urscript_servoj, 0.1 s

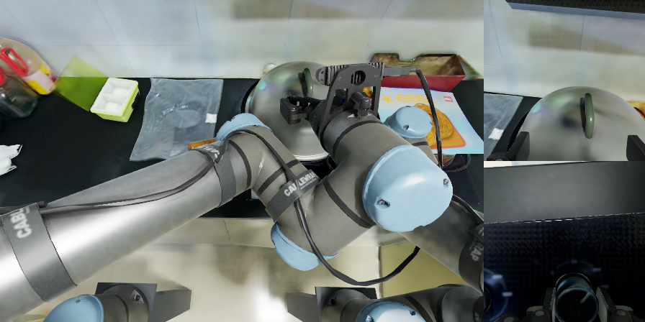R joints -79 -93 -137 -38 92 -166, 400 -350 -2, 1 5 -100, 6 100 5, 41. L joints -142 -98 -104 -26 136 -40, 428 -157 346, 87 5 -49, 8 -100 4, 88. Camera 86 -20 727, 45 1 -90, 2 -100 0
servoj([-1.3842, -1.6177, -2.3894, -0.6612, 1.6004, -2.9005]) # right
rq_move(137) # right
servoj([-2.4760, -1.7026, -1.8122, -0.4466, 2.3676, -0.6977]) # left
rq_move(0) # left

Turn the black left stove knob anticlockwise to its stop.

servoj([-1.3707, -1.6259, -2.3811, -0.6600, 1.6061, -2.8932]) # right
rq_move(139) # right
